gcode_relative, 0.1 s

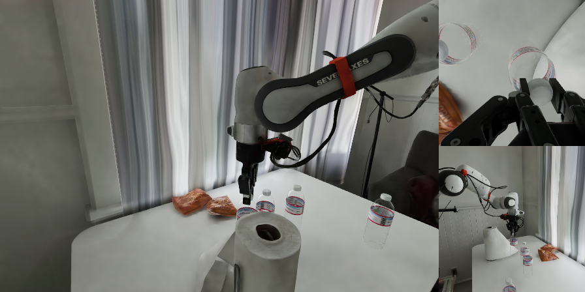R 569 246 228, -4 -1 -100, -56 83 1, 28. Camera 185 624 547, 78 -55 -30, -58 -82 2

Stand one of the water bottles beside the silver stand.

G91 G1 X-8.2 Y4.5 Z-2.9 A0.0 B-0.3 C2.8 S0.0
